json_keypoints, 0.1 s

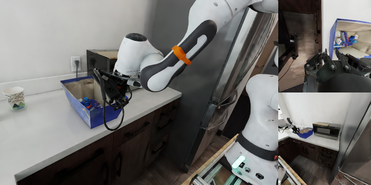R 474 397 148, 32 2 -95, 94 14 32, 40. Camera -27 661 496, 70 -57 -43, -58 -80 13
{"arm": {"points": [435.1, 394.2, 261.2, 445.6, 392.6, 138.0, 502.0, 400.8, 157.4]}}

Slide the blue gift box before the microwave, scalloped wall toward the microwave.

{"arm": {"points": [445.7, 402.1, 247.1, 457.9, 404.0, 124.0, 514.0, 412.1, 144.4]}}
